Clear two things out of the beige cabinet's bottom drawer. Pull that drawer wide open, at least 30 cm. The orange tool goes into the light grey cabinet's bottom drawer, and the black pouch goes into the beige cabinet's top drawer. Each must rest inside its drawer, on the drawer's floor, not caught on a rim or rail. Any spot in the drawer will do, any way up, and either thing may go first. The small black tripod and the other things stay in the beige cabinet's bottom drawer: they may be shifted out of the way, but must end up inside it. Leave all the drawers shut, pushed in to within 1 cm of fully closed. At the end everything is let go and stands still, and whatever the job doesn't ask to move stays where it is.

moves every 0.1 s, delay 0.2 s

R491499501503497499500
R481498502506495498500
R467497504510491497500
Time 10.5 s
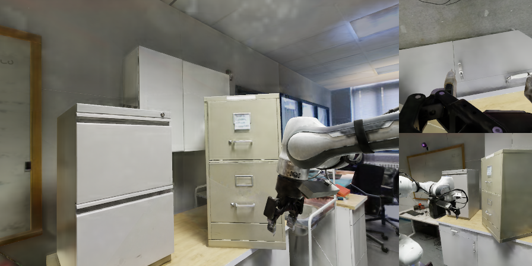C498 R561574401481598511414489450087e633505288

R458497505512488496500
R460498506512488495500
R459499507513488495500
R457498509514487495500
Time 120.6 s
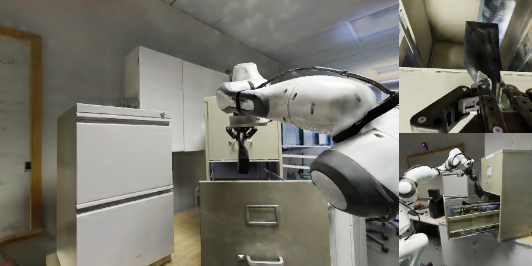C498 R548507470505581559400501508013e575507326

R464498485499483502490
R462498485499482502490
R456497483499480502490
R463498485499483503490
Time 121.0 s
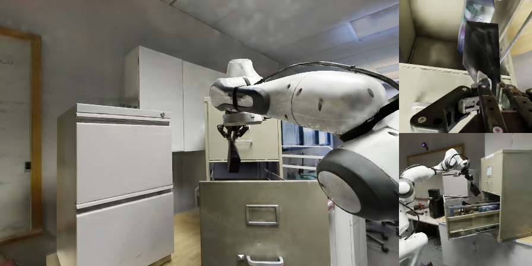C498 R537505465498580561400502495013e575506323

R461500484499483503490
R458501482499483503490
R454501480499482502490
R462501484498485502490
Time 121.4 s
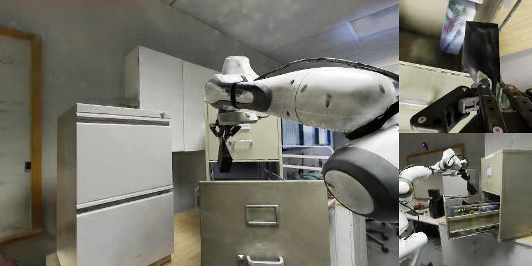C498 R526504461491579561402502482013e576506321

R461503482498486502490
R460502481498486502490
R455501477499485503490
R463499480499487503490
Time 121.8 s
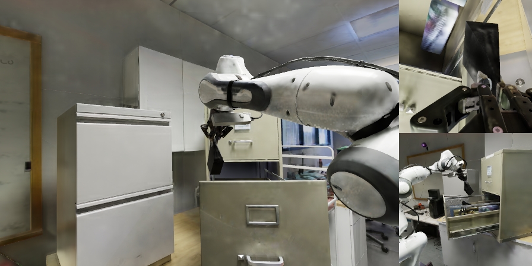C498 R515506456485579559404502473013e575506319

R462500479498488502490
R461503478498489502490
R456505475498489502490
R464502479498490502490
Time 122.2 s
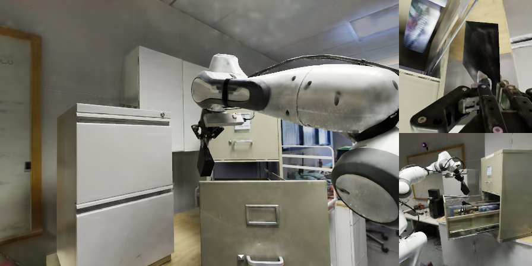C498 R505506450480579558406502465013e575506317

R463502478499492501490
R462502477499493501490
R458504474499493501490
R465503478499495501490
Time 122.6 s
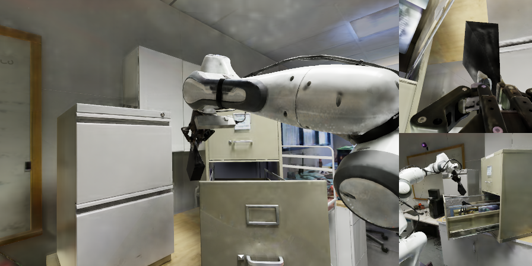C498 R495509444476579556409502459013e574506316

R465504477499496501490
R463505476498496502490
R459506474498496502490
R466504478498497502490
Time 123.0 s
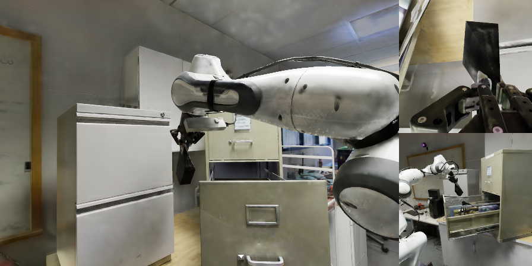C498 R484511438474580555411502454013e571508315

R466506479498498501490
R465508479498498501490
R461511478497497500490
R470508484498498500490
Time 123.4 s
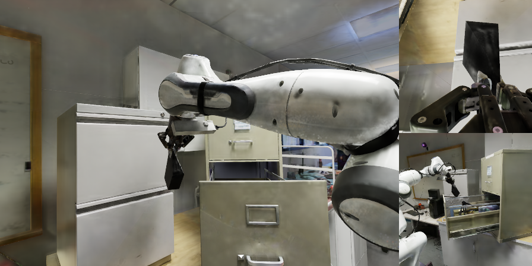C498 R474514431472580553413501452012e569509314

R471513485497498499490
R471517485496499499490
R468520483495498499490
R468526483495499498490
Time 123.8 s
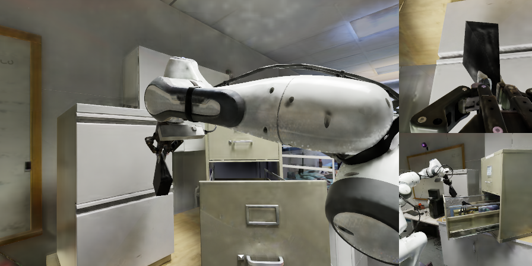C498 R465518425471580552414501449012e565512313

R468531484494499497490
R470532485494499497490
R473536488493499496490
R476538491493500496490
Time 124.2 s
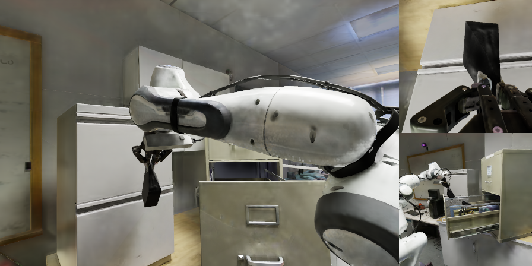C498 R455526421471582549415500448012e561515314

R477540492492500496490
R483528494494500497490
R484529495494500497490
R484532494493500497490
